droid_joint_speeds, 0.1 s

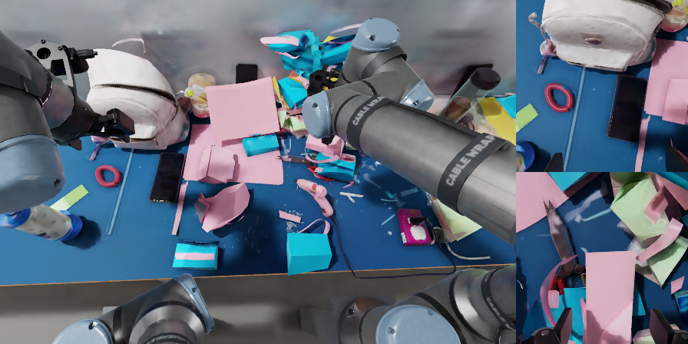R joints -70 -98 -115 -57 91 -41, 502 -233 107, 0 2 -100, 87 -49 -1, 70. L joints -65 -59 -123 -74 86 15, 370 285 283, 26 4 -97, 15 -99 0, 88. Camera 69 5 743, 44 -4 -90, -4 -100 3

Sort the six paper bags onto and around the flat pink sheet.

[0.02, -0.21, -0.18, 0.39, -0.03, -0.01, 0.20, 0.00, 0.00, 0.00, 0.00, 0.00, 0.00, 0.00]
